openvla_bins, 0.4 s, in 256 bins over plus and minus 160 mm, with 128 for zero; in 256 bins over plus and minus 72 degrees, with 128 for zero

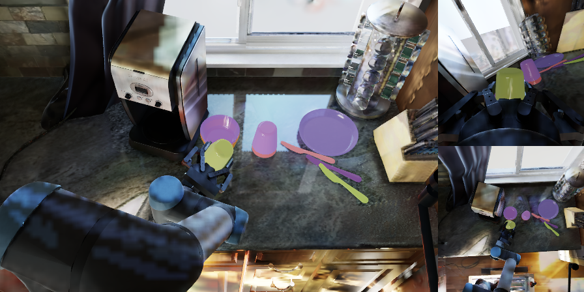R -1 22 1095, 48 -67 57, 78 62 7, 66. Camera 997, 0 -58 -81

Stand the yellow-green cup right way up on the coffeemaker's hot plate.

127 127 124 152 95 157 78
